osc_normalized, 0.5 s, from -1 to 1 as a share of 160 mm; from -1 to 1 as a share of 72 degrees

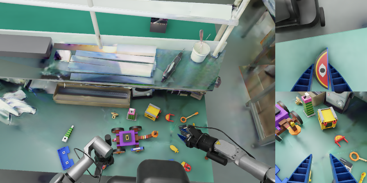R 373 -221 200, 47 59 -66, 78 -62 0, 36. L 182 248 15, -25 2 -97, 13 99 -1, 28. Camera 57 56 1356, 45 1 -89, 6 -100 2

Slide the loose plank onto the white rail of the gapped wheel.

[0.085, 0.400, 0.171, 0.033, -0.031, 0.053, 0.28, 0.089, 0.045, 0.312, -0.061, -0.052, 0.033, 0.73]
